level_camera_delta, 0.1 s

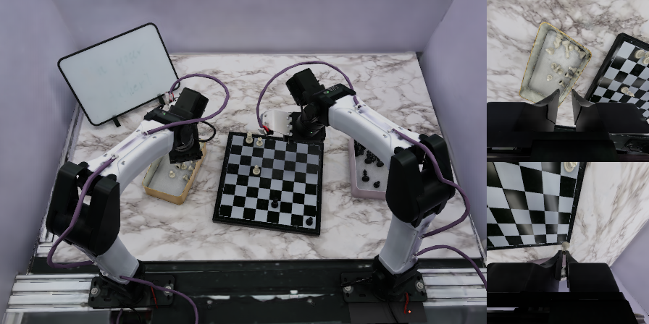R 182 849 544, -13 96 26, -2 -27 96, 10. L -144 860 487, -8 91 41, 98 0 18, 28. Camera 953, 1 88 48, 100 -1 0

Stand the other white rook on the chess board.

R505515507482491511490 L500500500500500500501
